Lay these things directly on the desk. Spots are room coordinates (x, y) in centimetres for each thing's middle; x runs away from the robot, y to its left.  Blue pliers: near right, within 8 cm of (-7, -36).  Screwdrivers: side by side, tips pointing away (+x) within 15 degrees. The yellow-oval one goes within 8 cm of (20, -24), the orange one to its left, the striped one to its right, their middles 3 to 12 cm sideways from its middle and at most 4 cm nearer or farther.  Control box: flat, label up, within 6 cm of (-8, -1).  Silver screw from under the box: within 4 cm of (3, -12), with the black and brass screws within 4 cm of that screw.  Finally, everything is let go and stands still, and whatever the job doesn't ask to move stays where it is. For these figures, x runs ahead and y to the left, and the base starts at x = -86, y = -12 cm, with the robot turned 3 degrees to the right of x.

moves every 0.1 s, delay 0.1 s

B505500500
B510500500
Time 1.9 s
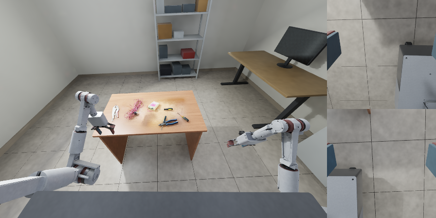C544 R605666332501597526600499500078e620651255 L402661353500600500600500500078e395639291 E500545

B515500500
B518500500
B519500500
B519500500
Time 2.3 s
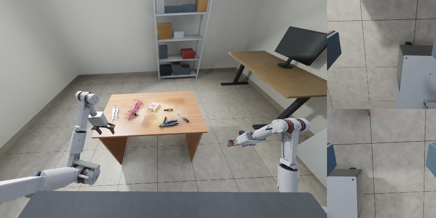C544 R603664331501597526600499500078e617649254 L400659353500600500600500500078e392637290 E500545

B519500500
B519500500
B519500500
B519500500
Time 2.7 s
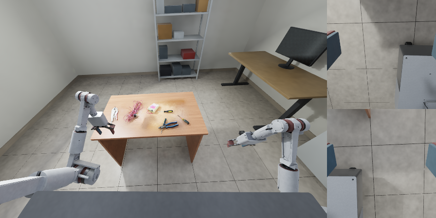C545 R605666334501597526600499500078e620651257 L403661355500600500600500500078e395639292 E500545

B519500500
B520500500
B520500500
B520500500
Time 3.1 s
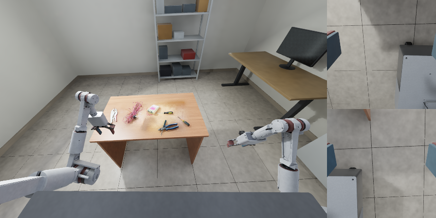C544 R605665335501597526600499500078e620650257 L403660357500600500600500500078e395638294 E500545

B519500500
B519500500
B519500500
B519500500
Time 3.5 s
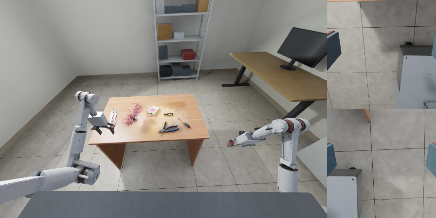C544 R606664334501597526600499500078e620650256 L403659355500600500600500500078e395638292 E500545

B519500500
B519500500
B519500500
B519500500
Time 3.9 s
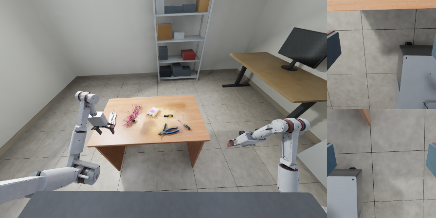C544 R602665335501597526600499501078e617650258 L399660356500600500600500501078e392638293 E500545

B519500500
B519500500
B519500500
B519500500
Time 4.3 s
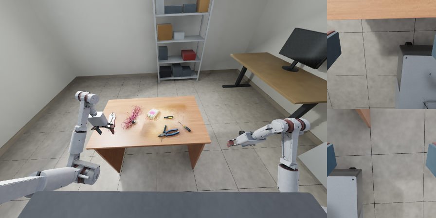C545 R604666334501597526600499500078e619652256 L401662355500600500600500500078e393640292 E500545

B519500500
B519500500
B519500500
B520500500
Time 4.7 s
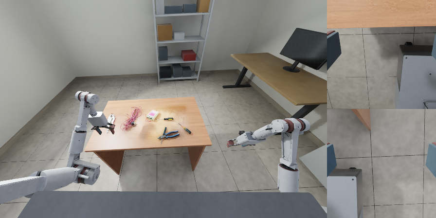C545 R606668337501597526600499501078e621653260 L403663357500600500600500501078e396642294 E500545

B520500500
B520500500
B519500500
B519500500
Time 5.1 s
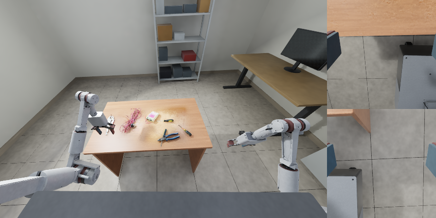C545 R604662334501597526600499501078e619647256 L401657355500600500600500500078e393636292 E500545

B519500500
B519500500
B519500500
B519500500
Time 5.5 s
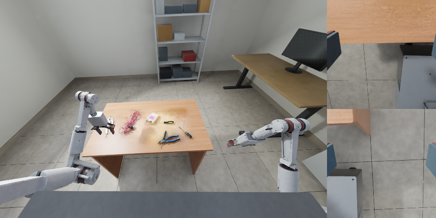C544 R605664333501597526600499500078e620649255 L403659355500600500600500500078e395638292 E500545

B519500500
B519500500
B519500500
B519500500
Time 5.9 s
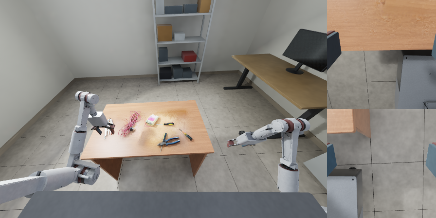C543 R600662336501597526600499499078e614647258 L398657359500600500600500499078e389636296 E500545

B519500500
B519500500
B519500500
B519500500
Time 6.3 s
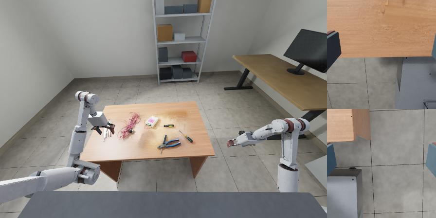C544 R603665335501597526600499500078e618651258 L400661357500600500600500500078e393639294 E500545

B520500500
B520500500
B520500500
B519500500
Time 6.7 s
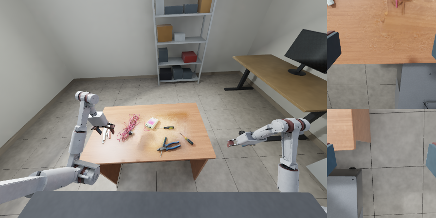C544 R606668335501597526600499500078e620653257 L404663357500600500600500500078e395642294 E500545

B519500500
B519500500
B519500500
B519500500
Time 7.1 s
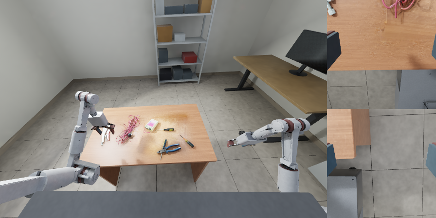C544 R602666331501597526600499501078e617652253 L400662352500600500600500500078e392640288 E500545

B519500500
B519500500
B519500500
B519500500
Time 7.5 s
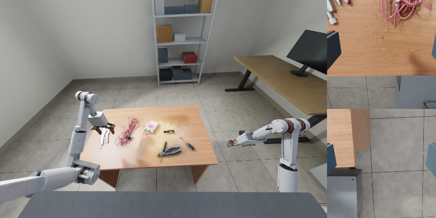C544 R604662332501597526600499500078e619647255 L401657353500600500600500500078e394635290 E500545

B519500500
B519500500
B519500500
B519500500
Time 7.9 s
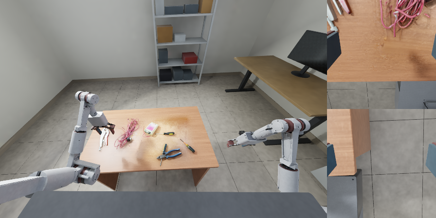C544 R602662337501597526600499500078e617648259 L400658358500600500600500500078e392636295 E500545

B520500500
B520500500
B520500500
B519500500
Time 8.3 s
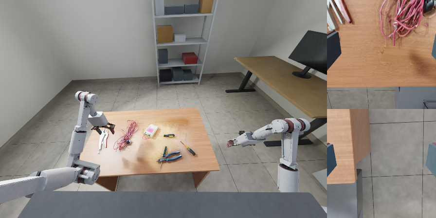C544 R602666330501597526600499501078e617651253 L399661351500600500600500501078e391639288 E500545

B519500500
B519500500
B519500500
B519500500
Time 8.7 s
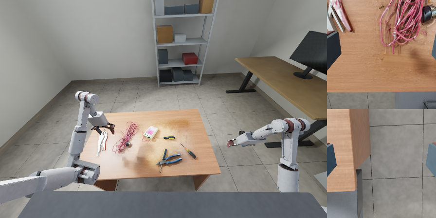C544 R602663330501597526600499499078e616649253 L399659353500600500600500499078e391637291 E500545

B519500500
B519500500
B519500500
B519500500
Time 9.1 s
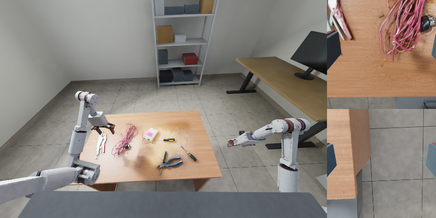C545 R604663334501597526600499500078e619648256 L401658356500600500600500500078e393637293 E500545

B519500500
B519500500
B519500500
B520500500
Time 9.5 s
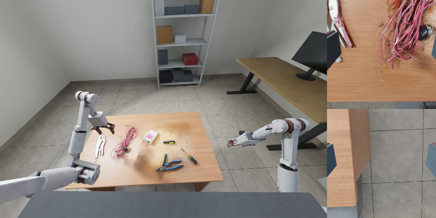C545 R603666333501597526600499499078e617651255 L401661357500600500600500499078e392640294 E500545

B520500500
B520500500
B519500499
B519500500
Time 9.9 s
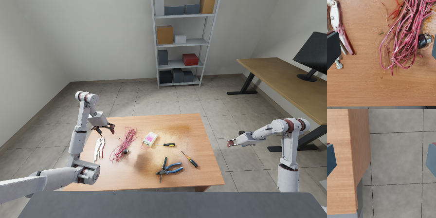C544 R599660334501597526600499500078e614645257 L397655356500600500600500500078e389633293 E500545

B519500500
B519500500
B519500500
B519500500
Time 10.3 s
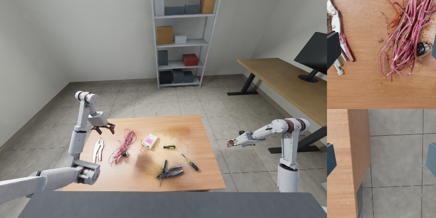C545 R606665334501597526600499501078e621650256 L403660354500600500600500501078e396639291 E500545

B519500500
B514500500
B509500500
hold
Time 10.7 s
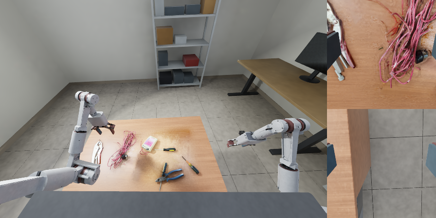C545 R602665333501597526600499501078e617651255 L399661353500600500600500501078e392639289 E500545

hold
hold
hold
R494503500499498500500e498500501
R478509500498494500500e494501503
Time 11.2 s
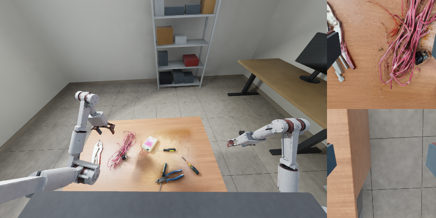C545 R601666332500597525600499502078e616651255 L399661352500600500600500501078e392639289 E500545

R457517499496489501500e488502506
R440523496493484501500e483503509
R429527491492480500500e480502512
R425530484492478498500e478502511
